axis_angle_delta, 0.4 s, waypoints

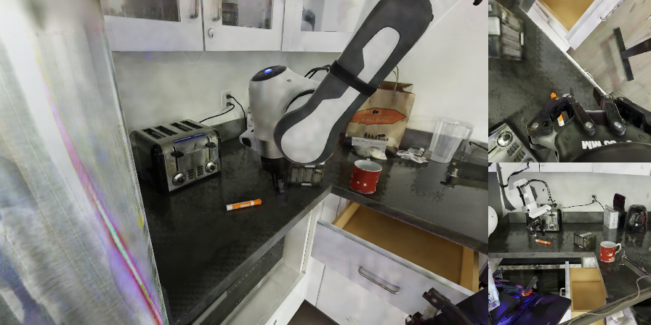R 542 57 104, 14 -25 -96, -91 34 -22, 45. Camera 82 364 478, 82 -35 -45, -39 -92 1

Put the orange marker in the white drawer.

position: 10.0 6.6 -1.4; rotation: 0.54 0.41 0.73 19.7; gripper: 4.6
